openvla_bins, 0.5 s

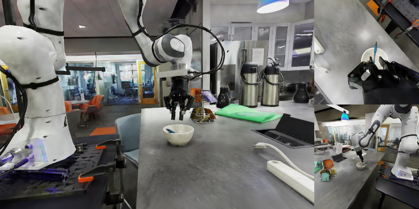R 83 53 671, -9 99 -13, -82 0 57, 32. Camera 276, -4 -99 -16

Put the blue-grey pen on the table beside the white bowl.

128 128 128 127 129 128 94
